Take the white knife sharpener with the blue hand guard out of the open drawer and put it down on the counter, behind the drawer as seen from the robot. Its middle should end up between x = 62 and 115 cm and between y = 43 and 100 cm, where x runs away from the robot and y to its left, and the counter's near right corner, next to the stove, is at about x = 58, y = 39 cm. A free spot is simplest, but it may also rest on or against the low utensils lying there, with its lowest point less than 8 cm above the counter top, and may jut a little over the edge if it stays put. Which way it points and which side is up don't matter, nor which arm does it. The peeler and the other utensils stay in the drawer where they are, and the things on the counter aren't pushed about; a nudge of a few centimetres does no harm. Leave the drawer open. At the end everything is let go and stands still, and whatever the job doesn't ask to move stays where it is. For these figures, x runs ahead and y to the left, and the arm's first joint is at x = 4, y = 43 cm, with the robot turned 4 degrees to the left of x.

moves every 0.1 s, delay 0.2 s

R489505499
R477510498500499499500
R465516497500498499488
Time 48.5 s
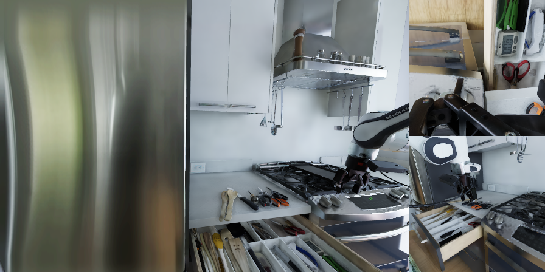C505 R656574422488598514402490480088e676469301

R456521496499498498488
R455523496499498499489
R456525497499498499487
R457527498499498499488
R457528498499498498488
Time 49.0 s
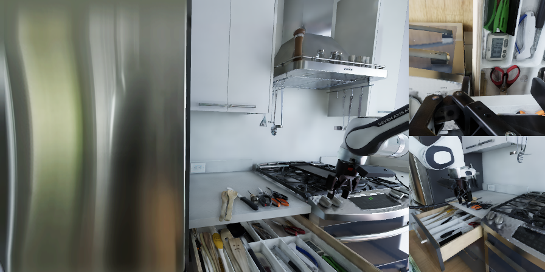C505 R644580420490599513403493476076e675468305

R467522499499499498495
R468524499499499498489
R467527499499499499488
R464530499499498499490
R470526500
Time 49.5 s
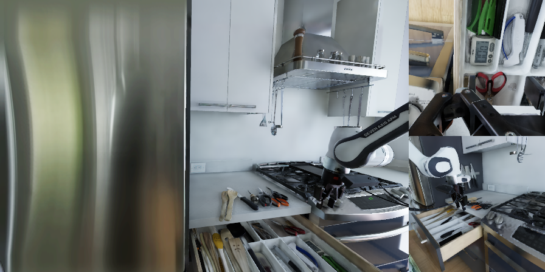C505 R631589418492599512404496471058e671466314

R470529500498499499491
R470531501498499498491
R467535502498499498493
R472529503
R474533504499499498500
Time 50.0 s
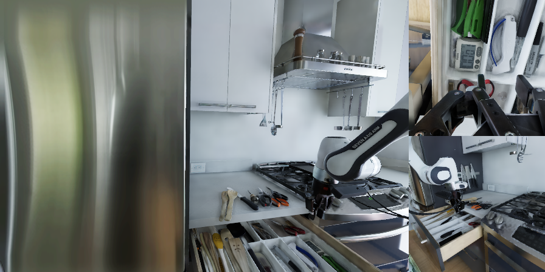C505 R622600416494599510406498467043e665466325

R476536505499499498500
R475541504499498498500
R479535504
R482536504
R486533505
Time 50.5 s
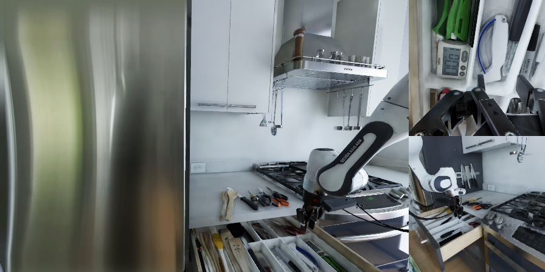C505 R613612415496600509407499464044e657467338

R488531505
R489528505
R490522505
R491518505
R493515505
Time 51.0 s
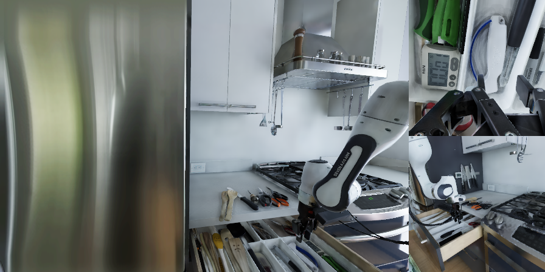C505 R610624415496600508407500463044e651471349

R495512505
R496511505
R497510505
R497510505
R498510505
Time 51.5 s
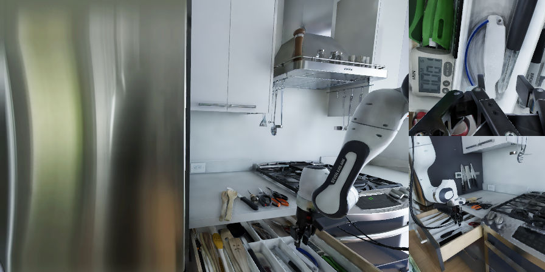C505 R608629415496600508407499463044e648474355

R498507505
R498504506
R498501506
R498500506
R499500505
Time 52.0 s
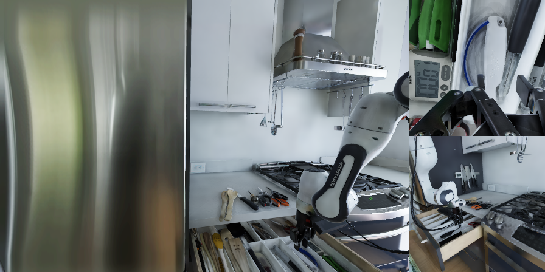C505 R608632415496600507407499463044e647475357

R499500504
R499500504
R499500503
hold
hold
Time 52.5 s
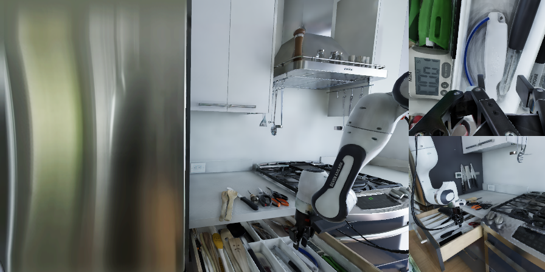C505 R608632416496600508407500464044e646475358

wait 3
R501506499
R501511499
R501517499
R501519499
R500518500
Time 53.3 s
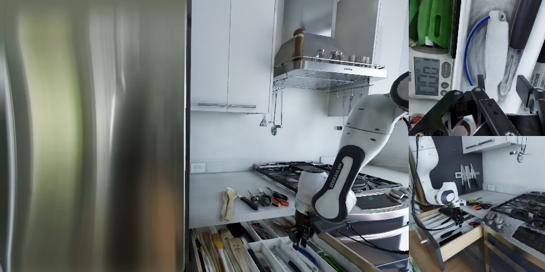C505 R608633416497600508407500464044e645476359

R499515501
R499513502
R499511502
R499508502
R499507501
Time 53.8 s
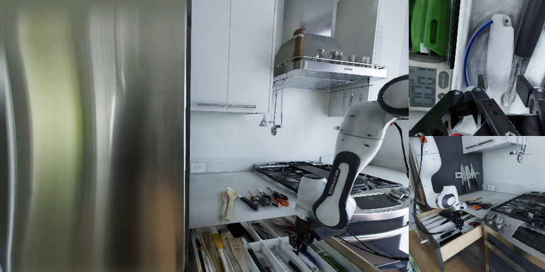C505 R608639416497600508407500464044e643480363

R499506501
R499505501
R499505501
R500503501
hold
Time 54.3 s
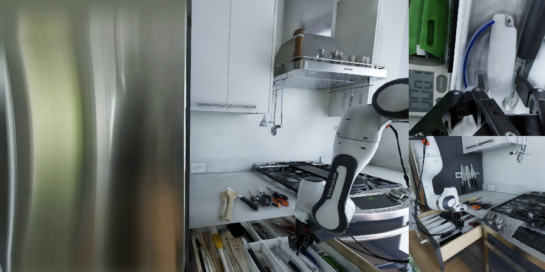C505 R608642416497600508407500464044e641481365

hold
hold
R499500500500501500460
R499500500500501500460
R499500500500500500460
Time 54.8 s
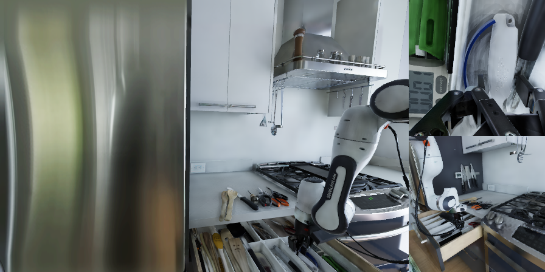C505 R608642416497600508407500464043e641482366

R500500500500500499467
R502501497500500499473
R501501497499500499473
R501500497499500500473
R501500497
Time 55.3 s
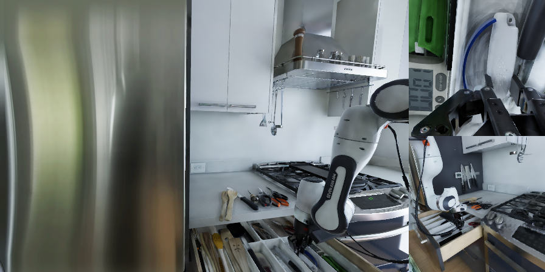C505 R608642417497600509406500465027e640482365

R501500497
R501500497
R501500497
R501500497
R501500497
R502500498
R502500498
R502500498
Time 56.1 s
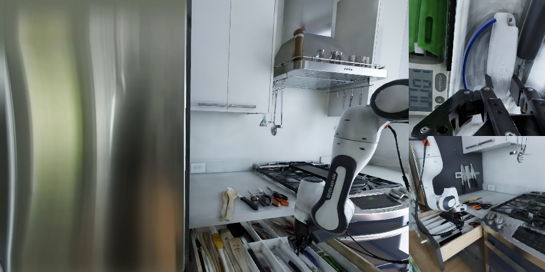C505 R608642417496600509406500465027e641482365

R502500498
R502500498
R502500498
R501494498
R501487498
R501473498
R499458500
R495437503
